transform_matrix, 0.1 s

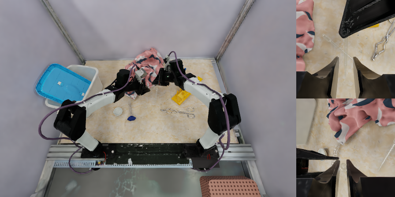R 388 -42 172, 48 69 -55, 26 -71 -66, 10. L 357 3 154, 41 -82 -40, -84 -51 19, 23. Camera -107 -23 859, 48 3 -87, 0 -100 -3
right matrix: 0.840 0.259 0.478 0.388 -0.171 -0.708 0.685 -0.042 0.515 -0.657 -0.550 0.172; gripper: 0.010
left matrix: 0.358 -0.840 0.408 0.357 -0.259 -0.509 -0.821 0.003 0.897 0.188 -0.400 0.154; gripper: 0.023

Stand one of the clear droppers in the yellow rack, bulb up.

right matrix: 0.778 0.270 0.568 0.382 -0.176 -0.774 0.608 -0.077 0.604 -0.573 -0.555 0.180; gripper: 0.000
left matrix: 0.466 -0.758 0.457 0.358 -0.280 -0.616 -0.737 0.000 0.840 0.215 -0.499 0.148; gripper: 0.024
